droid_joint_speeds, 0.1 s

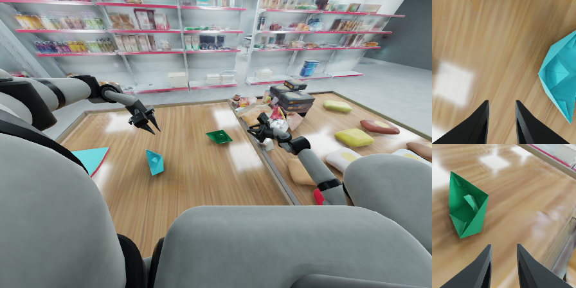R joints 2 38 -2 -119 10 16 -41, 590 -141 141, 64 68 -35, 77 -59 26, 23. L joints -71 51 -67 -45 4 -80 -70, 479 315 218, -8 -38 -92, -50 82 -29, 23. Torso joints 497. Base. Camera 66 59 563, 70 -2 -72, -1 -100 2

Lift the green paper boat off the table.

[0.05, -0.12, -0.11, -0.10, -0.26, 0.34, 0.48, 0.74, 0.19, 0.12, 0.16, 0.00, -0.39, 0.19, 0.45, 0.75, 0.000, 0.000, 0.000, 0.02]
